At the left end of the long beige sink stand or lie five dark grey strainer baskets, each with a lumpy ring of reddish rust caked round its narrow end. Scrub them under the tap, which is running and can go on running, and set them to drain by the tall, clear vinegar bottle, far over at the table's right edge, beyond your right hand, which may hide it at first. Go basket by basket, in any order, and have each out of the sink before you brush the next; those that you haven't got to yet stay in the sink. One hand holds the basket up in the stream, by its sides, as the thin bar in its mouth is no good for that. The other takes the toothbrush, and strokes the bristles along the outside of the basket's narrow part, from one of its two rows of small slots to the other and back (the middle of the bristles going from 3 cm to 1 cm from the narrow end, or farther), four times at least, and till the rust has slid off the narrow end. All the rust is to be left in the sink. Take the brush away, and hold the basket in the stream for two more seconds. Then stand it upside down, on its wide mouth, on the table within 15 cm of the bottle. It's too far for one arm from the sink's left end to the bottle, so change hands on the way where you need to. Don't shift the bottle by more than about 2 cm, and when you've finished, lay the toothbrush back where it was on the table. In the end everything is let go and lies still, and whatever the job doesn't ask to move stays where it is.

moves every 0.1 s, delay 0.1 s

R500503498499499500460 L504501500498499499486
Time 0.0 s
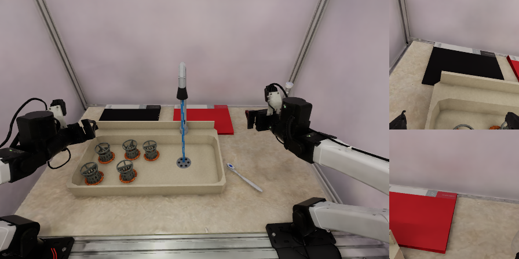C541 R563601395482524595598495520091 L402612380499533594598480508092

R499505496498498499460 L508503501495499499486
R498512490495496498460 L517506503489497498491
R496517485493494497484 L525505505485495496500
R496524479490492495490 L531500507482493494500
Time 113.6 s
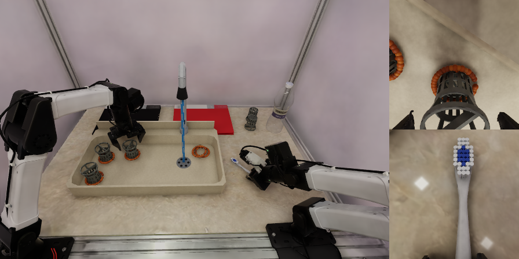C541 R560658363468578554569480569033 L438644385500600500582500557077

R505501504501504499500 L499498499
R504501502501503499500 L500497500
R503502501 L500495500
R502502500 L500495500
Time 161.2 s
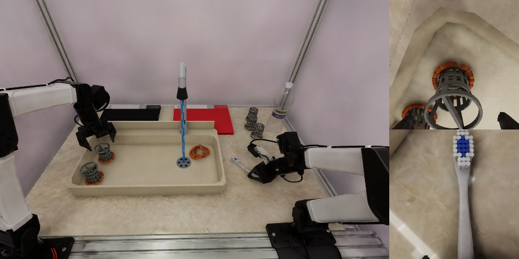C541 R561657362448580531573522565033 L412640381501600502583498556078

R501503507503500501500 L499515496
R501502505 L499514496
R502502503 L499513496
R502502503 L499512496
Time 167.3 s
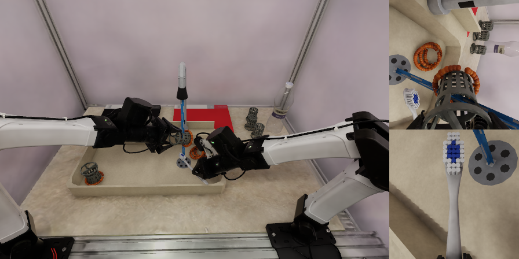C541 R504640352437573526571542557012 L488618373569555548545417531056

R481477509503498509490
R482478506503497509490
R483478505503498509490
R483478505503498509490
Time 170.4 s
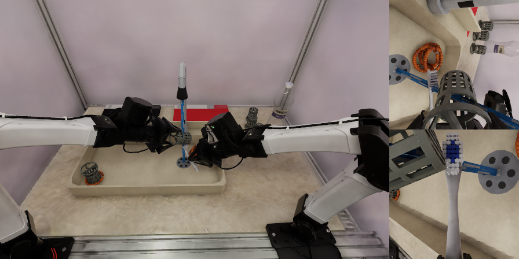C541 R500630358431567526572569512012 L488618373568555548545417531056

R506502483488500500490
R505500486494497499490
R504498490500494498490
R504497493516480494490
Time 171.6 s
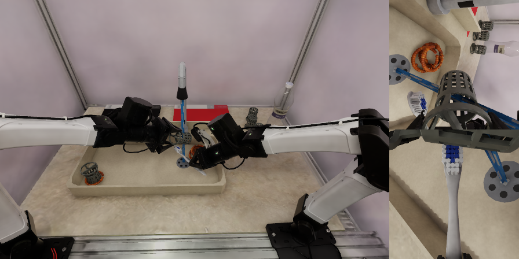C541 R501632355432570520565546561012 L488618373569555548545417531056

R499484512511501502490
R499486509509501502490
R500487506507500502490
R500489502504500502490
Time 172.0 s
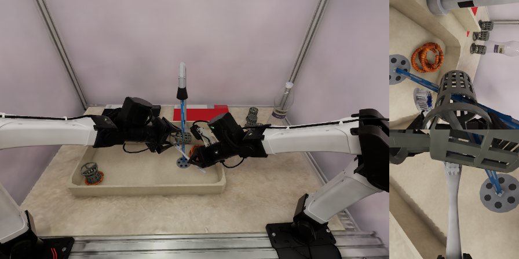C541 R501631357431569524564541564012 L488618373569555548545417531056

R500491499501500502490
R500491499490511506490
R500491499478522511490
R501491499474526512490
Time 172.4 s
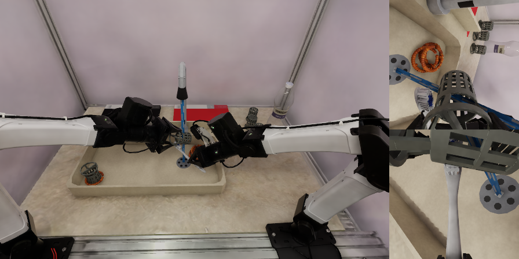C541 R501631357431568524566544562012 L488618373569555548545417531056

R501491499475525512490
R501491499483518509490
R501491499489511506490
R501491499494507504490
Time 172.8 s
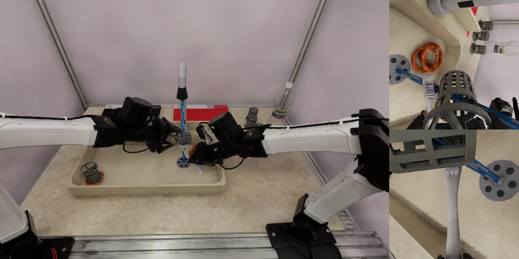C541 R501631357431568525572559538012 L488618373569555548545417531056

R501491499497504503490
R501491500498503503490
R501491500499502503490
R501492499499502502490
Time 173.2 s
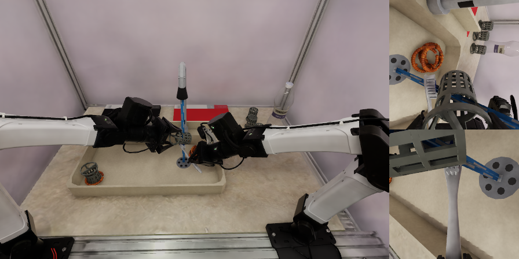C541 R501631357431568525572561533012 L488618373569555548545417531056

R501495500
hold
hold
hold
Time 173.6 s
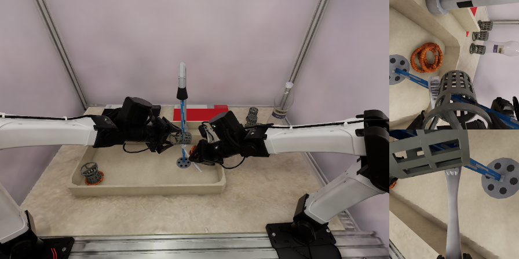C541 R501629357430567525572562531012 L488617373569555548545416531056

R501498501
R501497501
R501497501
R501497501
R501498501
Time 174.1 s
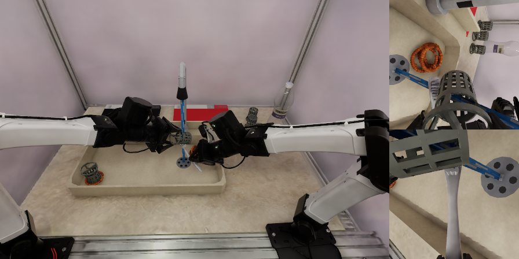C541 R501629357431568525572562531012 L488617373569555548545416531056

R500498502
R500498502
R500498502
R500498502
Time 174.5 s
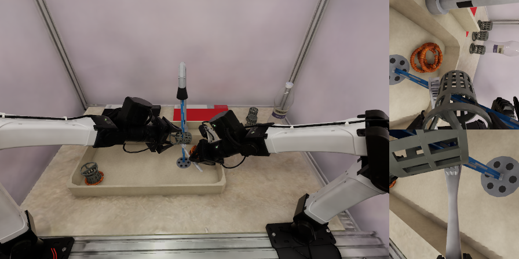C541 R501629357431568524572562531012 L488617373569555548545416531056

R500498502
R500498502
R500499501
R500499501
hold
hold
hold
hold
L499502500
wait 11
R499499501515487495490
R499500501528475490490
R499499500532471488490 L499502499
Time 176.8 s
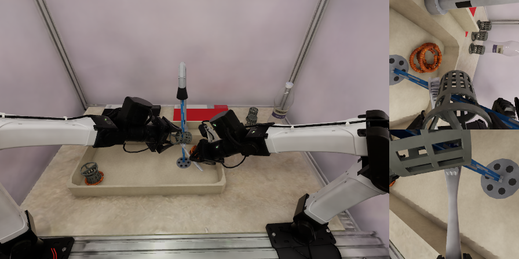C541 R501629357431568525571559538012 L488617373569554548545416531056

R499499500531472489490 L499502499
R499499500521480493490 L499503499
R499499499513487496490 L499503499
R499499499491508504490 L499503499
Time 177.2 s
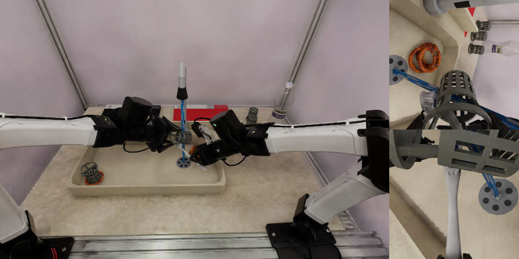C541 R502629357431568526563539567012 L488617373569554548545416531056

R498499499472525512490 L499503499
R498499499466531514490 L499503499
R499499499466531514490 L499503498
R499499500475522510490 L499503499
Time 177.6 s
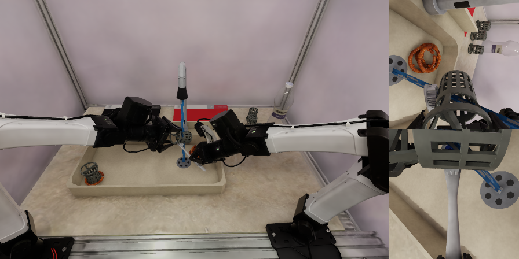C541 R501628357431568525569553549012 L489617373569554548544416530056

R499499500484515507490 L498503499
R499499500505495499490 L498503499
R499499500524477491490 L499502499
R499500500531471488490 L499502499
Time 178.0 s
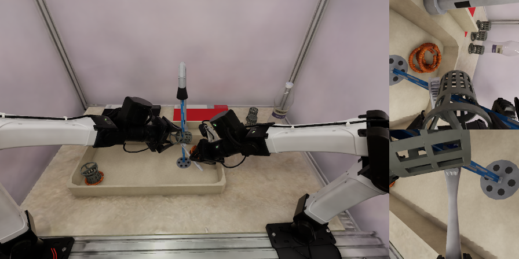C541 R501628357431568525572559537012 L488617373569554548545416531056

R499499500532470488490 L499502499
R499498500522479492490 L499502499
R498498500514487496490 L499502499
R498498500492508505490
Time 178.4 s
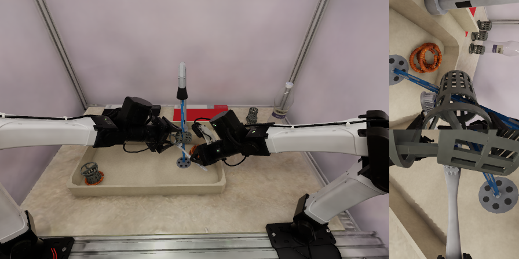C541 R502629357431568525563540566012 L488617373569555548545416531056

R498497501473525512490
R498497500466531515490
R498498501466532515490
R499498502476524511490
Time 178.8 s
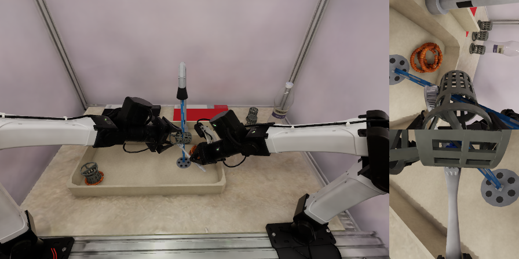C541 R502629357431568524569553549012 L488617373569555548545416531056

R499498502485516507490
R499498502507495499490
R499498502526478491490
R499498502532471489490
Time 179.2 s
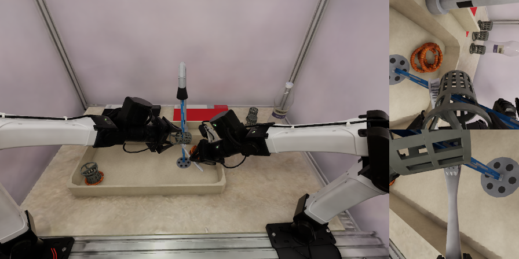C541 R502629356431568524571560537012 L488617373569555548545416531056

R499498502533471489490
R498497502523480493490
R498497502515488496490
R498497502493508505490
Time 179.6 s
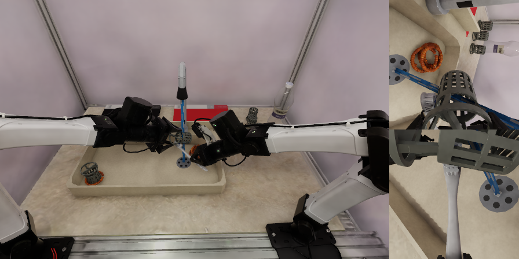C541 R502629357431568525563540566012 L488617373569555548545416531056

R498497501474525512490
R498497501467531515490
R498497502466532515490
R498497502476523511490
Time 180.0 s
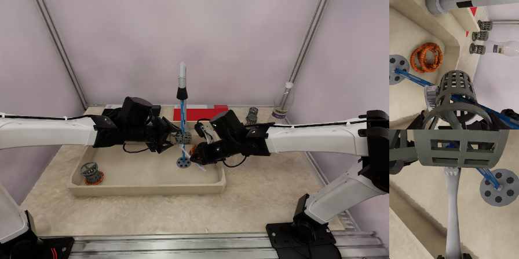C541 R502629357431568525570552549012 L488617373569555548545416531056

R499497502484516508490
R499497502506495499490
R499497502525478492490
R499497502532471489490
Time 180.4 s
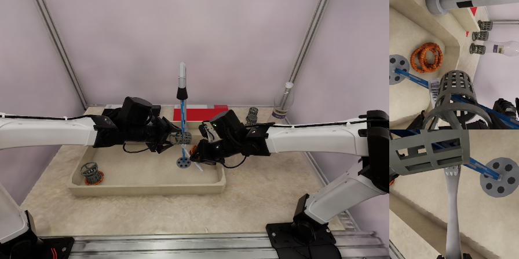C541 R502629357431568525572559537012 L488617373569555548545416531056

R499497502532471489490
R498497502523480493490
R498497502515488496490
R498497502508494499490
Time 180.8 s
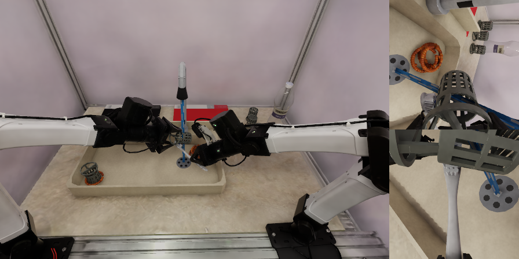C541 R502629357431568525563540566012 L488618373569555548545416531056

R498497502504497500490
R498497501502498501490
R498496501
R498496501
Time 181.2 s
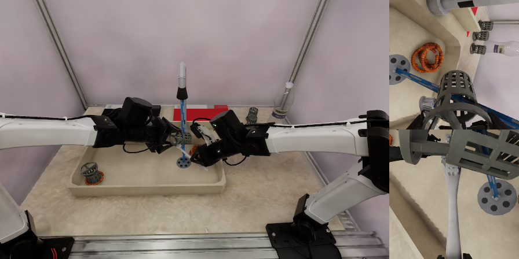C541 R502629357432568525561536571012 L488618373569555548545417531056

R498497501
R498497501
R498497501
R498497501
R498497501
R498497501
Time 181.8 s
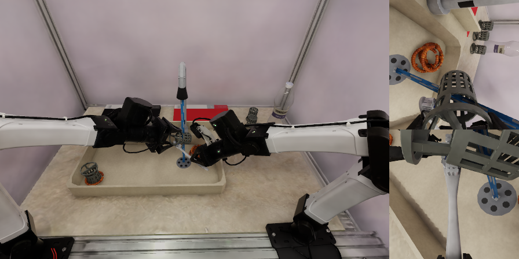C541 R502629357431568525561535571012 L488618373569555548545417531056

R498497501
R498497501
R498497501
R498497501
R498497501
R498497501
R498498501
R499498501
R499498501
R499498500
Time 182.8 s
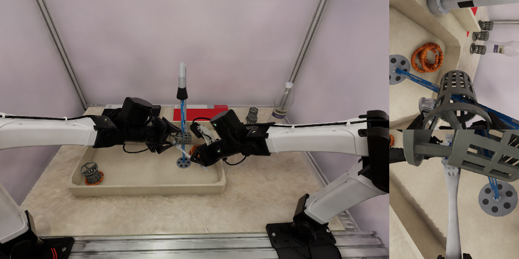C541 R502628357431568525561536571012 L488618373569555548545416531056

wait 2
R499499501485514506490
R499499501470529512490
R500499501465533514490
R502501502466533512490
R504504502476524507490 L499502499
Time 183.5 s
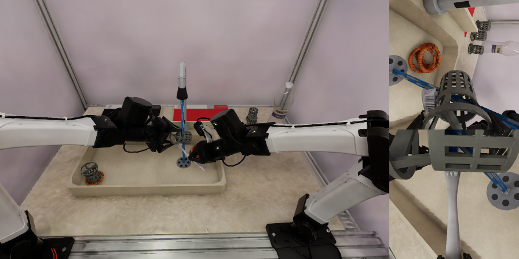C541 R500627357428566523567556549012 L489617373569554548544416530056

R505505502485516502490 L499502499
R506505502508496494490 L499503499
R507506502527479486490 L499502499
R507506502534473484490 L499502499
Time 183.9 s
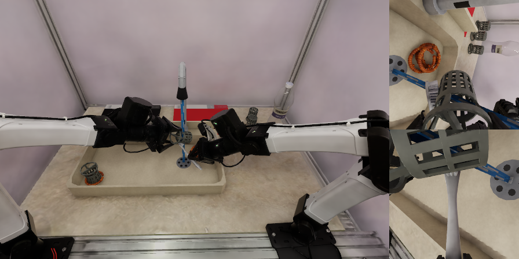C541 R500627357428565523568563537012 L489617373569554548544416530056

R506506502534472483490 L499502499
R506506502525481487490 L499502500
R506505502516488491490 L500502500
R508507495509493494490 L500502500
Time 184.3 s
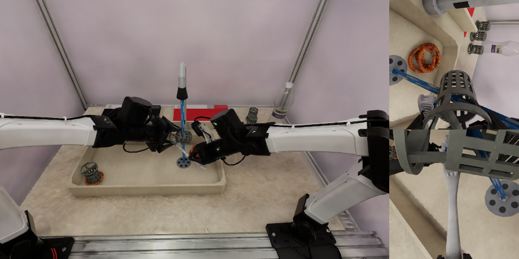C541 R500627357429566524562543565012 L488617373569554548544416530056

R510509489506496495490
R521512480504497495490
R532516472504498495490
R529516477503499495490 L499502501
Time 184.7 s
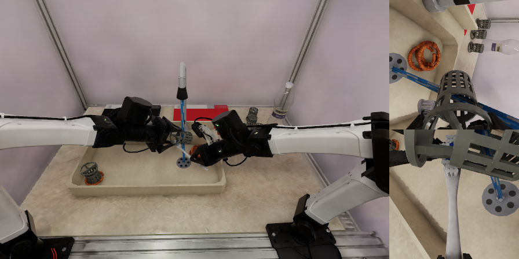C541 R503627355429566525560539570012 L489617373570554547544416530056

R535513488504501492490 L499502501
R541514498505502489490
R544516501505502488490
R553522503503502485490 L505494501502501497490
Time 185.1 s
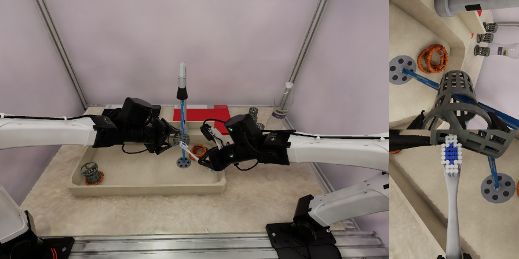C541 R510623352427561529559536572012 L486620373566559547548419534056

R556536499499501480490 L508489503504501494490
R560551494495499475490 L509484504505501493490
R547559484490497475490 L509484505505501493490
R547561481489495475490 L509483505505501493490
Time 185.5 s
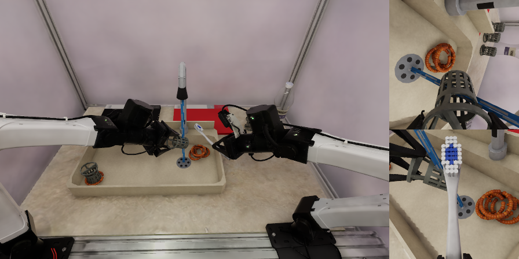C541 R522615361430555545565525572012 L486622372565561546549421535056

R534560477486494478490 L508485505505500494490
R542561479486495477490 L505488504504500495490
R546559480487495478490 L503492503503500497490
R539557477486495480490 L502495501
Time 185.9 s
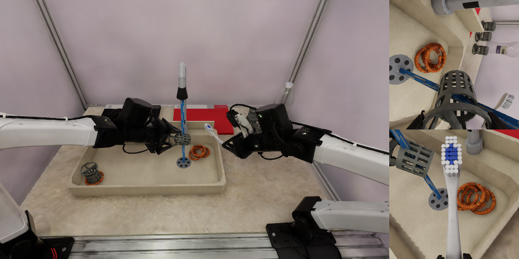C541 R530616364435559548568517571012 L488618373568556548546417532056

R541560477486495481490 L500498500
R542563477485494481490
R535562475483494482490
R537561476483494483490
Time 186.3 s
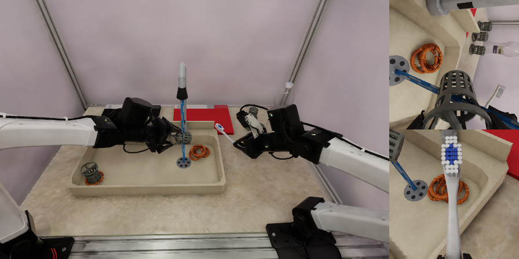C541 R542619368442561554572508569012 L488618373569554548545416531056

R534562474484492484490
R541567476484493484490
R531563473483494486490
R524560470482492488490
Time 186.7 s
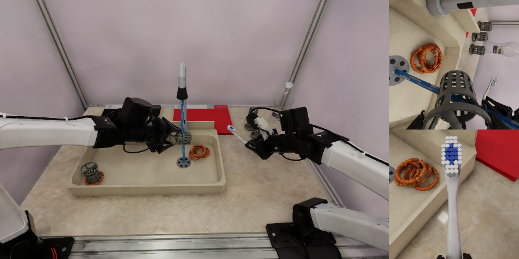C541 R554624371450564558575498566012 L488618373569554548545416531056

R516566469482491491490
R513564468481492493490
R512572469481493493490
R506565470483492495490
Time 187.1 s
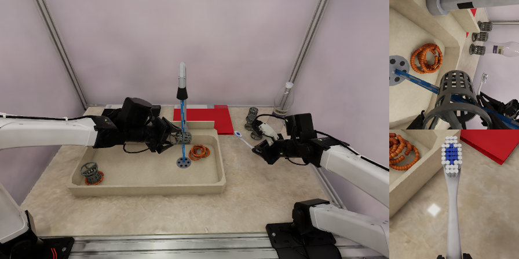C541 R560631372455568558575493566012 L488618373569555548545416531056

R503567471483493497490
R501566471483494498490
R497561471483494499490
R496556470484494499490
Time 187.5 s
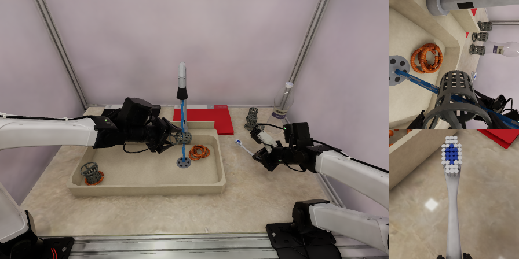C541 R563641372456570557573491567012 L488618373569555548545416531056

R496551470484495500490
R497548469484495500490
R497548468483495500490
R497547466482495500490
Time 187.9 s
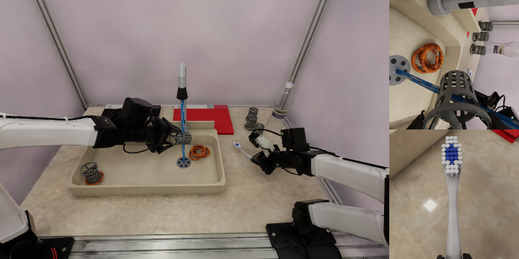C541 R562646373456569558573489568012 L488618373568555548545416531056

R497547465482495500490
R497547464481495500490
R497547463481495500490
R497544463481495500490
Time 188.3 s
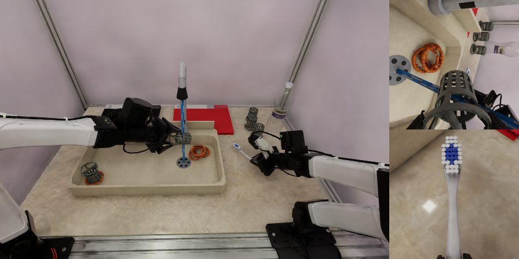C541 R562648373456568558573489568012 L488618373568555548545417532056

R497541462481495500490
R497539462481496499490
R497540461480496499490
R497540461480496499490
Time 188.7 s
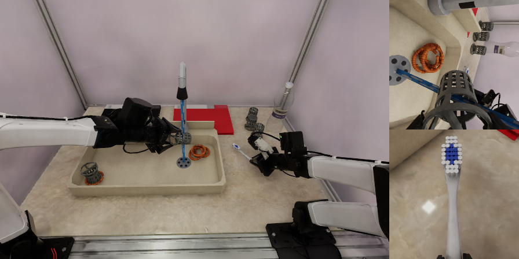C541 R562649374455567559572489568012 L488618373568555548545417531056

R498541461480496499490
R498537463481496499490
R498527470484497500490
R498516479489497500490
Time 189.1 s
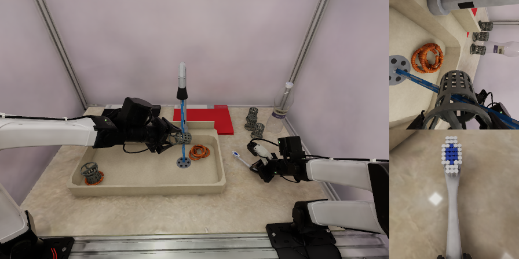C541 R563656368455573552572495570012 L488618373568555548545416531056

R498510485492498500490
R499507489494499499490
R500505493496499499490
R501503497
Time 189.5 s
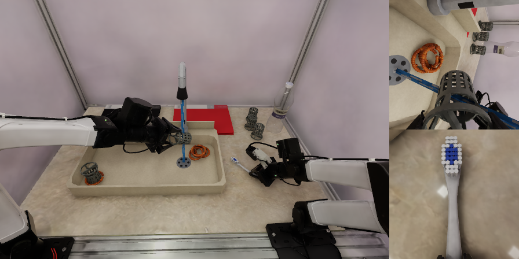C541 R562658365454576546570499571012 L488618373568555548545416531056

R502503497
R502502498
R502503498
R502502498
R502502498
R502502498
R502502498
R501502498
R501502498
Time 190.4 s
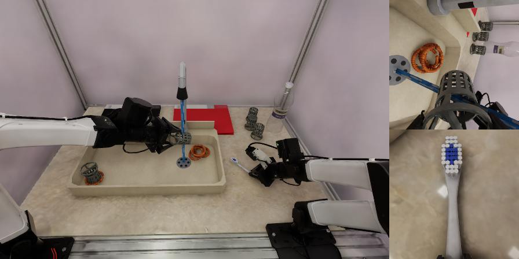C541 R562658365453576546569499572012 L488618373568555548545416531056

R501502498
R501502499
hold
R501501499499501500517
R501501500500501500517
R501501500500501500515
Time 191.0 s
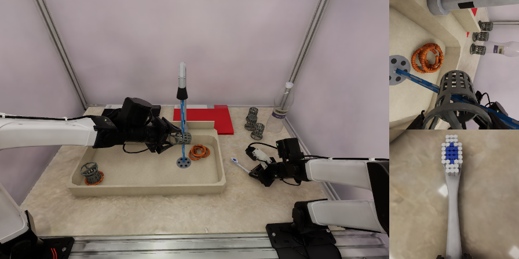C541 R561658364453576544569501573020 L488618373568555548545416531056

R502500503
R503500504
R503500504502502499500
R503493504502502499500 L501499500
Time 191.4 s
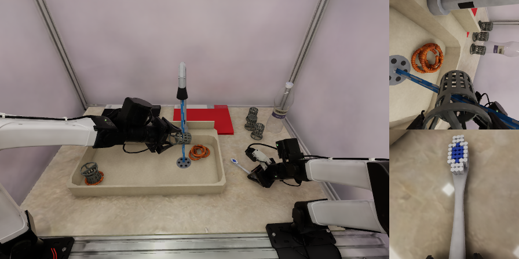C541 R561659363452577543568502573028 L488618373568555548545416531056

R503485504 L502499500501500498490
R501470504501502500500 L504498501502501496490
R498456506501501502500 L505497502503501495490
R496454511503501503500 L506494503503501494490
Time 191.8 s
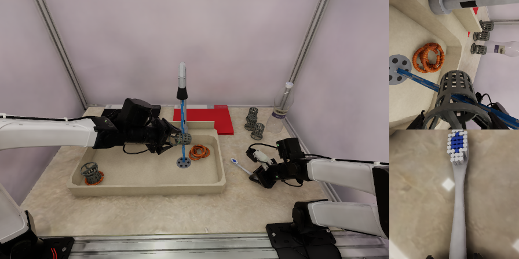C541 R562657361455579541570503572028 L488619373568555548545416531056

R490453513502501509500 L509490504505502491490
R485458511498501514500 L512489505506503488490
R479459513494501521540 L513489505507504486490
R473457517494500526540 L515487506508504484490
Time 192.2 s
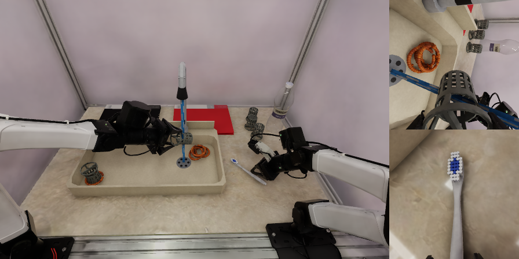C541 R562648363453579538571508570035 L489618373572550548541413528056

R470458517493500529540 L516486508509504483490
R468457517494500530520 L517487509509504483490
R467454517494500531514 L517490510508504483490
R467452519495500531500 L517494509507504483490
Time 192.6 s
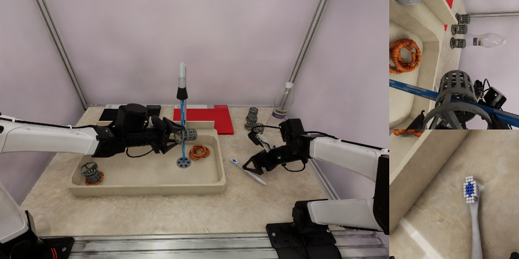C541 R556642365439574530569531565085 L493614373580536549530407518056

R468451519495500532500 L516495508507505483490
R468450520495501532500 L516493508507505483490
R469448521496501532500 L515491508508505483490
R469446522497501532500 L514490508508504483490
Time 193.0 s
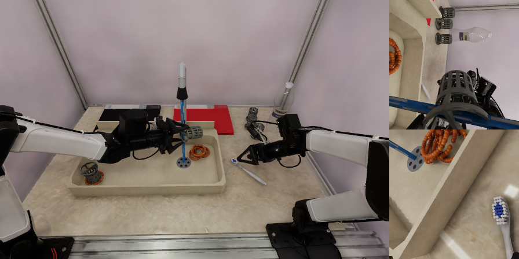C541 R549637367425562523563555555086 L498613374586522547519402511056

R469444522498500533500 L512490508508504482490
R469443522498499533500 L511491508507504482490
R468443520498498533500 L511491508507504483490
R468443518498498532500 L510491507507504483490
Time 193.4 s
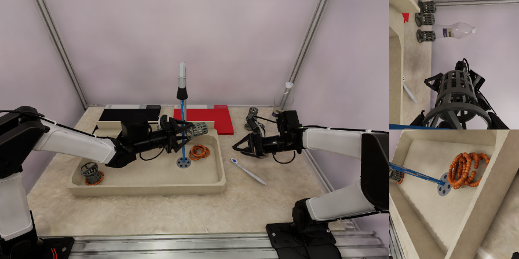C541 R543630371414546522551575542086 L502611375589507544506400503056

R470445515499497531500 L509489508508504483490
R473450511499497529500 L509486508508504484490
R478456507500496525500 L507484508507503485490
R482458505502496522500 L506480508506502487490
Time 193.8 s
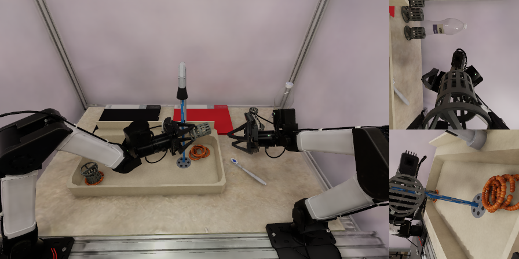C541 R536622376406527522533589532086 L504613375591496541496400499056

R484458503504496519500 L504481508506502488490
R486462501505496516500 L504484508505502490490
R487464499506495514500 L504490507504502492490
R489467498507495513500 L503493508503501493490
